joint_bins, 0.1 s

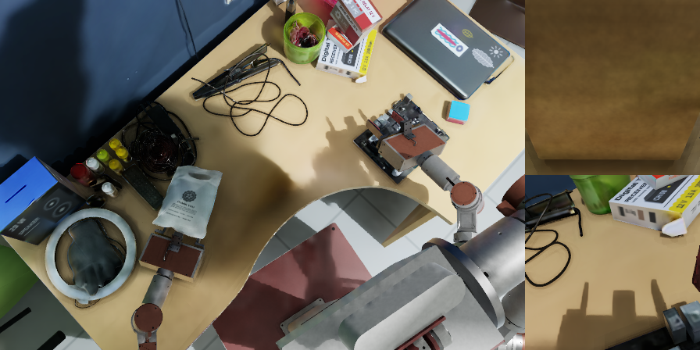R joints 70 -106 -55 -116 58 44 -47, 397 -416 151, 94 2 -34, -9 -95 -31, 84. L joints -76 -81 113 -102 -74 27 75, 468 169 31, 62 -75 -22, -77 -64 0, 83. Camera 127 151 1406, 24 -16 -96, -53 -85 1

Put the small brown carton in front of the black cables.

128 128 128 128 128 128 128 255 132 131 125 125 123 129 133 255
